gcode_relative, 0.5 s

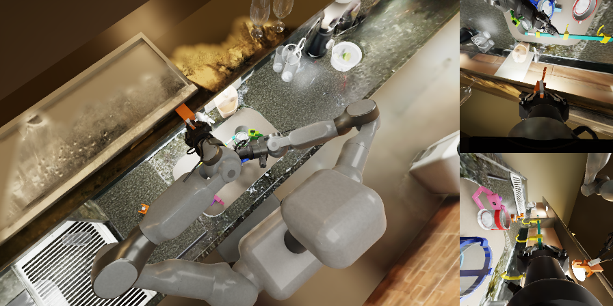R 415 29 210, 44 90 1, 0 -1 100, 12. L 499 21 448, 78 -11 -62, -7 96 -26, 14. Camera 132 133 1272, 23 -18 -96, -62 -79 0

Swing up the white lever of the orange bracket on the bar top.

T1 G91 G1 X0.0 Y0.0 Z0.0 A0.0 B0.0 C0.0 S0.0
T2 G91 G1 X1.2 Y-15.3 Z1.9 A18.6 B1.6 C0.0 S0.0
